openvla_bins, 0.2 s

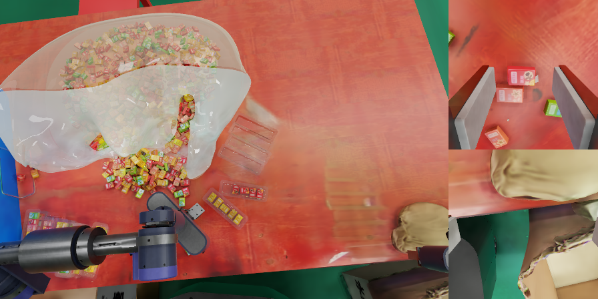R 475 240 675, 7 28 96, 100 2 -8, 90. L -90 202 788, 7 29 95, 71 66 -25, 38. Camera 853, -7 -30 -95

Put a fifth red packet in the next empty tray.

128 128 128 128 128 128 254 122 132 131 127 127 133 110
